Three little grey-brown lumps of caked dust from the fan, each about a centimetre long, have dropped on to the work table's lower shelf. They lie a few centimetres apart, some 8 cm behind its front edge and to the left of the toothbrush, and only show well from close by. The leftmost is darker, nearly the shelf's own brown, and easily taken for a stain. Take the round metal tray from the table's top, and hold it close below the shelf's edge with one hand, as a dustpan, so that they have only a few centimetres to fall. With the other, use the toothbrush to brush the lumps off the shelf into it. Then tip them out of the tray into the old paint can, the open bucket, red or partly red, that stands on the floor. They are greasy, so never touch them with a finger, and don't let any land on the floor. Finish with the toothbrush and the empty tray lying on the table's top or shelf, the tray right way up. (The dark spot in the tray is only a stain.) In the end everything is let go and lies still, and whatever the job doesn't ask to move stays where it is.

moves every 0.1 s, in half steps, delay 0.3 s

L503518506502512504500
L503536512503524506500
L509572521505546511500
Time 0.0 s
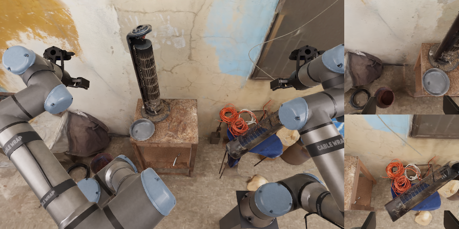C556 R612662390503588547600497499088 L401660393500588548600501498088

L512600529508566517500
L514624532511580521500
L516638534513590525500
L518646534515594524500
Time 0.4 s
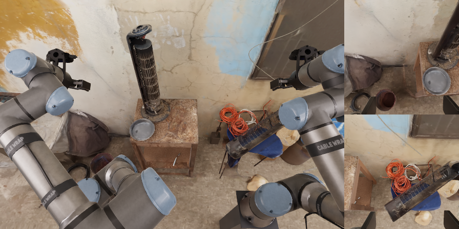C556 R612662390503588547600497499088 L402664394502587549599504489088

L518650534517596526500
L520654534519596526489
L520656532521596524489
L522660530523596523480
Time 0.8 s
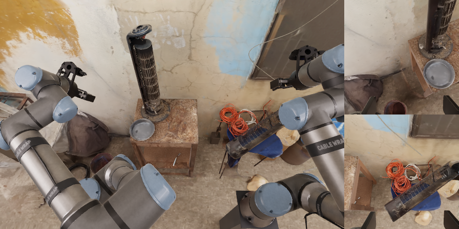C556 R612662390503588547600497499088 L404680398512586550588514455088

L524662529525596523480
L525664525527596523477
L527664523529596521482
L529664519529594521478
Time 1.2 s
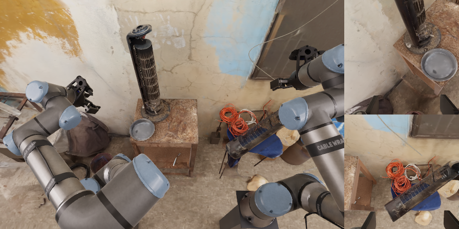C556 R612662390503588547600497499088 L406699402523583550562527426079

L528662515531594520482
L527658509531592520478
L527654503533592522483
L524648497533592522479
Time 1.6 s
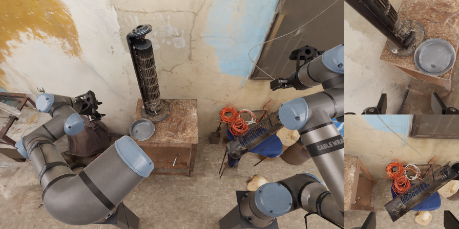C556 R612662390503588547600497499088 L409721406537580547521542412058

L521642493535590522483
L521640489535590522485
L519640488537590522489
L523646487537590522493
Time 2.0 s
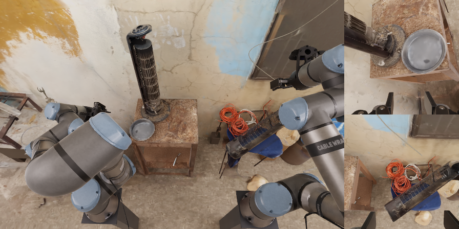C556 R612662390503588547600497499088 L412739406547578541483554417041

L525652489539590519500
L539658493534582518500
L552664499532574514500
L559644505524556511500
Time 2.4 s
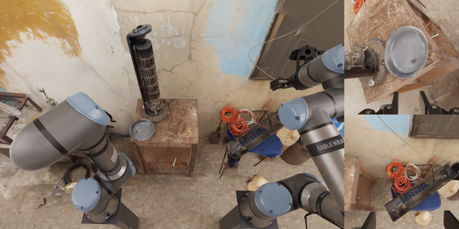C556 R612662390503588547600497499088 L414754405553577535454561435031

L563624506517538508500
L549586506511524505500
L535554504506512501500
L520528501502506500500
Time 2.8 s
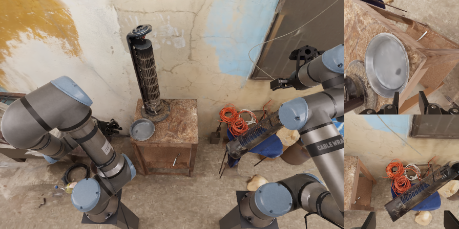C556 R612662390503588547600497499088 L419772405558577528434564462030

L510514501
L506506499
hold
hold
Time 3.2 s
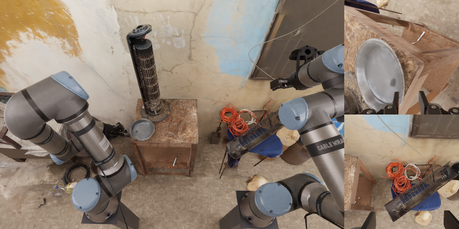C556 R612662390503588547600497499088 L423780406559577526430564469030

hold
hold
hold
L511506505500500500493
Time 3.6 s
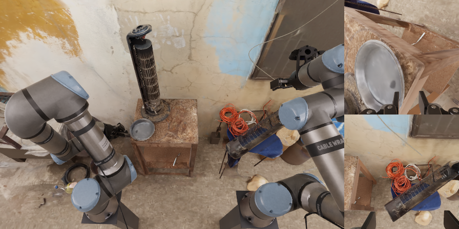C556 R612662390503588547600497499088 L424781406559576526430564469030

L521512507500500500493
L532522510500500500489
L538530511500500500489
L536532512500500500491
L532530510500500500494
L523526509
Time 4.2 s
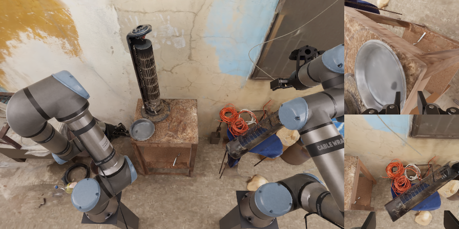C556 R612662390503588547600497499088 L426782407559576526430564469024

L519522506
L511514505
L506508501
L502504502500500500483
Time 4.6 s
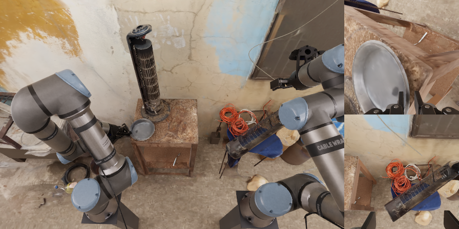C556 R612662390503588547600497499088 L430786408559576526430564469018

L502502500500500500483
L500502500500500500483
hold
L500502500500500500492
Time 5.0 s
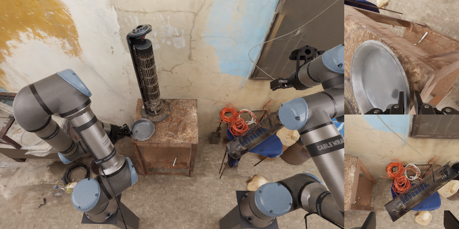C556 R612662390503588547600497499088 L431787408559576526430564469017

L500502498500500502493
L500502498500500502493
L500502498500500502493
hold
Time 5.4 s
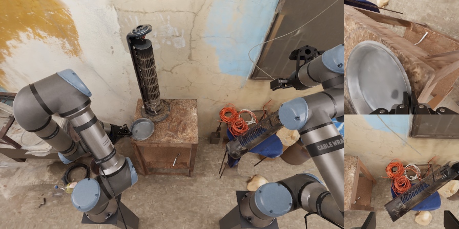C556 R612662390503588547600497499088 L431787408559576526430565469007

hold
hold
hold
hold
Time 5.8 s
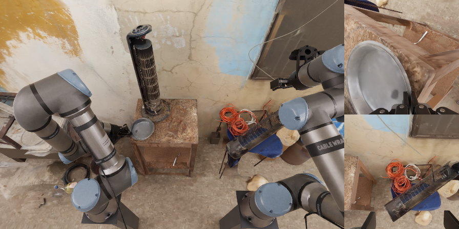C556 R612662390503588547600497499088 L431787409559577526430564469007

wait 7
R490518501498500500500 L494486485498504500493
R480536501494500501500 L489470473498508502493
R458574501490500499500 L474454441497522508493
R440606502486500500500 L463440416498536512493
R424636502482500498500 L459440382498554514493
R415656501480500499500 L460442358498566514493
R411668499478500499500 L469456347499574510493
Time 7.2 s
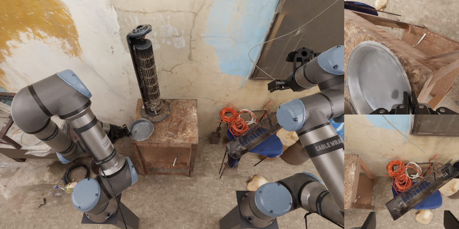C556 R610666390503589545600497499088 L430784406559578523428563472007

R409674497477502497500 L478466343499578506493
R408676493477502497500 L491488362498570502493
R408678491477502495500 L501504383498562498493
R409678485479502495500 L513534408500550496493
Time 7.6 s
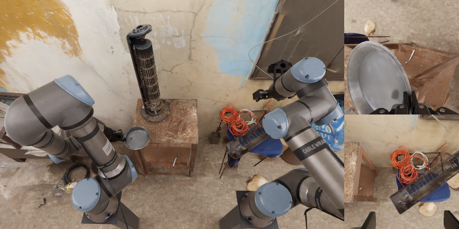C556 R600684391503593538600497500088 L425778391558581508419558490007

R409680483479502495500 L521558427500542496493
R408678477479502493500 L536596447500530496493
R408678475481502492500 L548626462500522498493
R407676469481502492495 L559650472500514500493
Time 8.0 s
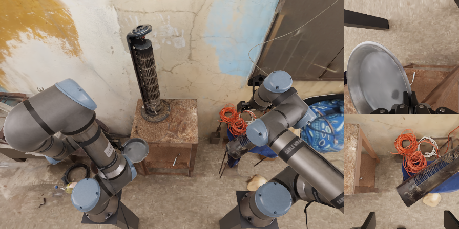C556 R589705390505596529600495499088 L425778376557582492419558512007

R405674468481504492495 L566666482500506502493
R402672462483504492490 L565676486
R400670460483504490490 L561682488
R396666457485504490490 L547686492
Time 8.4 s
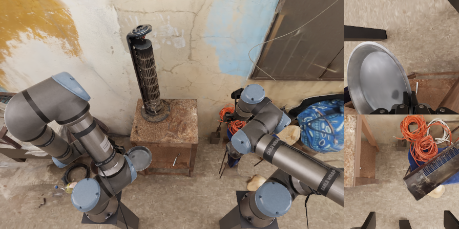C556 R577726388508598521600492499088 L429792372557581486422559520007

R394664455487504490490 L535690494
R391660451489504489490 L522692495500502498493
R389658447489504491491 L513694494
R388656445491504491490 L509694495
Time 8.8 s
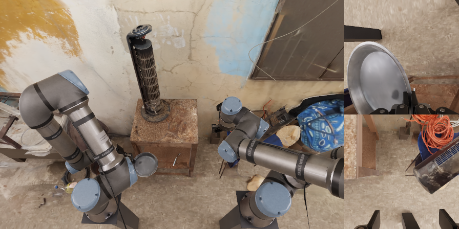C556 R565746383512598513599488498078 L436813371556581486421558521007

R388656443493504491491 L507696493
R390656441495504491491 L509696493
R392658439495504491491 L513696490500498500493
R392658439497504490491 L519694488500494502493
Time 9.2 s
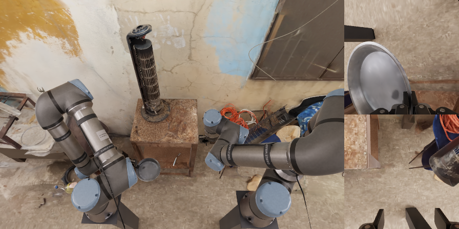C556 R550767377516598508599484497068 L438839370557581486422559521007

R395660437497504492491 L524694485500490502493
R400664438497504492490 L528692484500488500493
R405666437497504494491 L532692482500486500493
R410670441498504496490 L534692482500484498493
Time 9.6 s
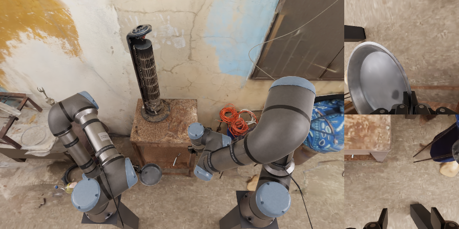C556 R537786370520598506598480495059 L439863370557581486421558520007

R414674442498504496490 L536690481500482498493
R419678450498504498489 L536690485500480496493
R420682458498504498489 L537690489499478494493
R422684473498504502488 L534684500499472492493
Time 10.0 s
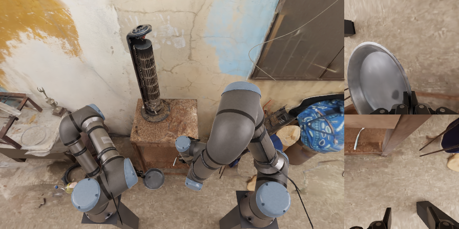C556 R527804363523597505597478494050 L442883368557581489421558516007

R422684488497504504489 L533678510499468492493
R421682512497502508491 L529648523499466492493
R419678530495502511491 L522622533499464492493
R420672556498500514500 L516582530499472494493
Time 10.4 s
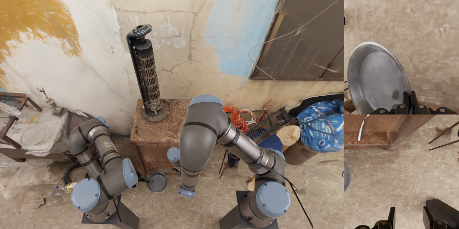C556 R517825358523597503597477493039 L447906367560580495421560509007

R423666576500500516500 L509550521500480496493
R428658598504498518500 L506526513500490498493
R431652611506496519500 L503512506
R441646622512494519500 L500506504
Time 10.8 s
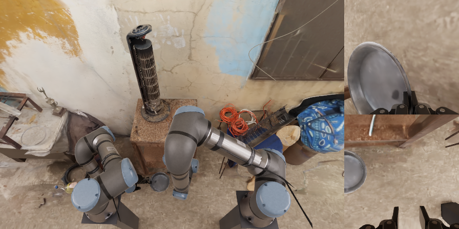C556 R507846361519598502598481492030 L450921370562578503422562498007

R448644630517492520500
R460644630523492519500
R470646627527492519500
R483630607526492515500
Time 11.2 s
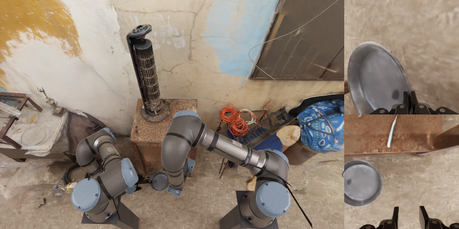C556 R498864374512599505599489493030 L450924372563578505422563496007

R493612588524492511500
R499578559517494508500
R502550536511496505500
R502528520506498503500
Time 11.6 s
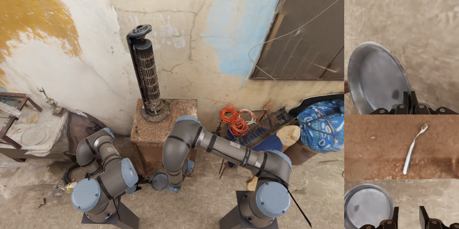C556 R494881389504599515600497496030 L450924372563578505422563496007

R501514510
R500508504
R500504502
hold
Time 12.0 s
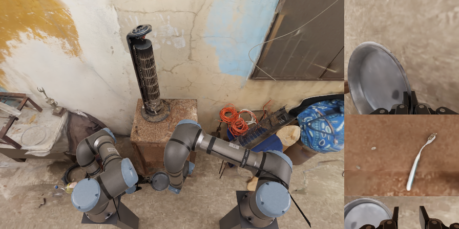C556 R494889394501598520600500498030 L450924372563578505422563496007

hold
hold
hold
hold
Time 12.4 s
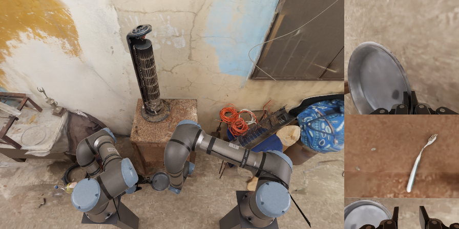C556 R494889395500598521600500498030 L450924372563578505422563496007

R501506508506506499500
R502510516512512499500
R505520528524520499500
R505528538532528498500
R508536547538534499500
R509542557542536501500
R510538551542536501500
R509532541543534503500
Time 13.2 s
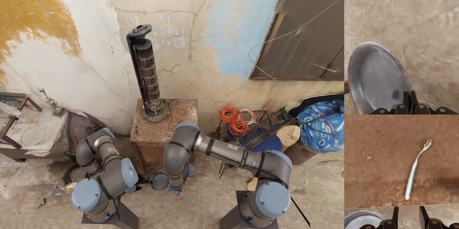C556 R495892398503596529600500491030 L450924372563578505422563496007

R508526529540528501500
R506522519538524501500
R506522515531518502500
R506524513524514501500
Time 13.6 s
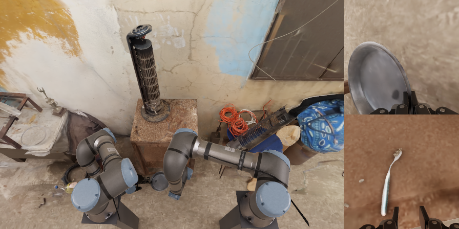C556 R496897404509588546597504475030 L450924372563578505422563496007

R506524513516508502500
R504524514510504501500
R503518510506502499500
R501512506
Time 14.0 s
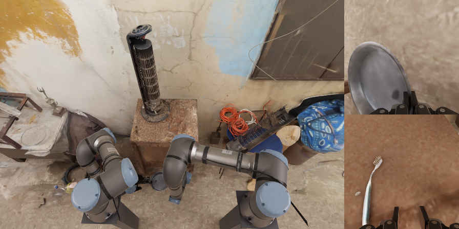C556 R497899406512583555595507469030 L450924372563578505422563496007

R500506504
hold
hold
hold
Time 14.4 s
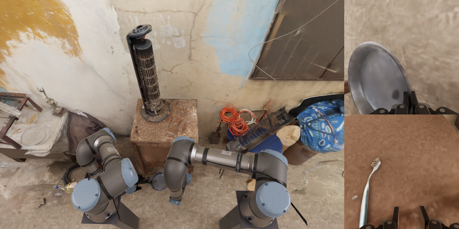C556 R497901407513581558594509468030 L450924372563578505422563496007

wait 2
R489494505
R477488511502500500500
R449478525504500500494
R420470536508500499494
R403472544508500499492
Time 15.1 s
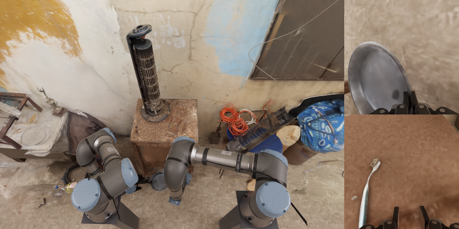C556 R497902408513580558594508467030 L450924372563578505422563496007

R397478547508500499490
R416494537506500499500
R439508526
R464518515
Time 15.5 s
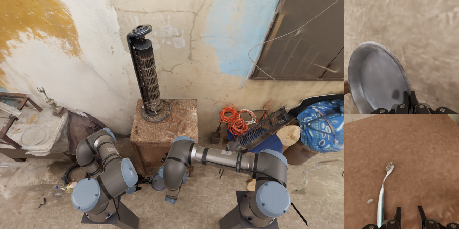C556 R490899411514579560594508468024 L450924372563578505422563496007

R483524506
R490520503
R496514500
R498508500
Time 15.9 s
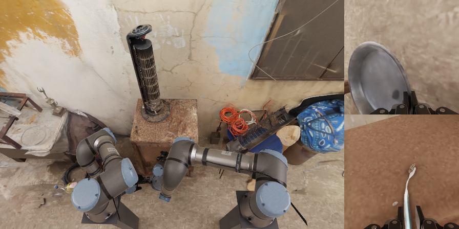C556 R482899415514578561594509468020 L450924372563578505422563496007

R498504500
hold
hold
hold
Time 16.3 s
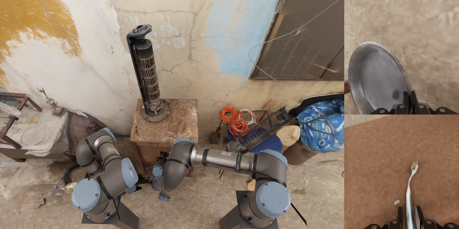C556 R481901415514578561594509468020 L450924372563578505422563496007

R500502498
R500504498
R500504498
R500506498
R500506498
R500506498
R500508500
